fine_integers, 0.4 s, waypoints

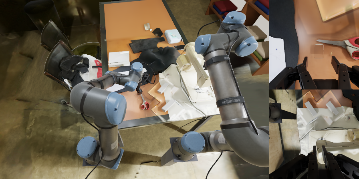R 383 -416 420, 0 1 -100, 100 7 0, 15. L 456 -4 64, 1 0 -100, -92 -40 -1, 59. Camera -178 24 1074, 54 -1 -84, -4 -100 -2
38288,-41596,41954,-21391,-22918,-45,1548,45578,-430,6367,-26271,17141,-103,5864

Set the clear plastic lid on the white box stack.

38276,-41599,41947,-21375,-22925,-51,1593,45529,-522,1180,-26303,17161,37,4850
